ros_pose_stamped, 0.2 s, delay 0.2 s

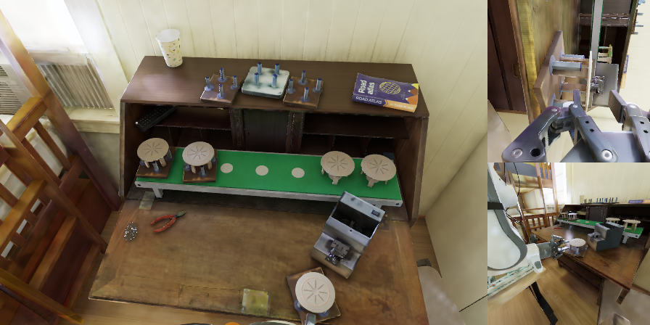R 174 -343 63, 94 -30 -14, 13 -4 99, 40. Camera -18 -202 947, 64 -1 -77, -6 -100 -4
pose: {position: {x: 0.1743, y: -0.3434, z: 0.0629}, orientation: {x: 0.607, y: 0.447, z: 0.388, w: 0.530}}
gripper: {position: 0.0396}

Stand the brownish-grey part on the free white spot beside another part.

pose: {position: {x: 0.1967, y: -0.3563, z: 0.0594}, orientation: {x: 0.609, y: 0.445, z: 0.389, w: 0.528}}
gripper: {position: 0.0400}
